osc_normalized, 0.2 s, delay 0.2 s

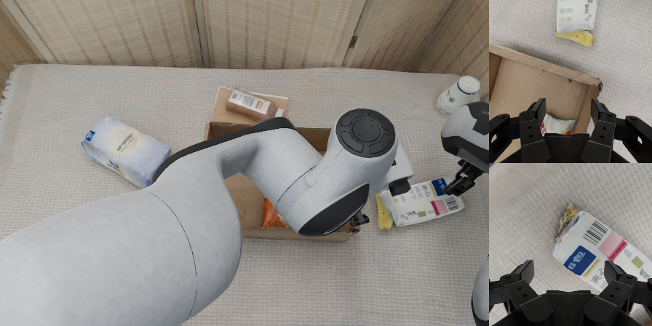R 537 -530 93, -2 2 -100, -80 60 3, 85. L 440 -229 194, 6 -19 -98, -96 -26 -1, 55. Camera 215 -27 876, 41 1 -91, 2 -100 0

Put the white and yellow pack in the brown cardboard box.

[-0.026, -0.126, -0.004, 0.068, -0.003, 0.386, -0.99, 0.003, -0.204, -0.222, -0.003, 0.003, 0.002, -0.30]
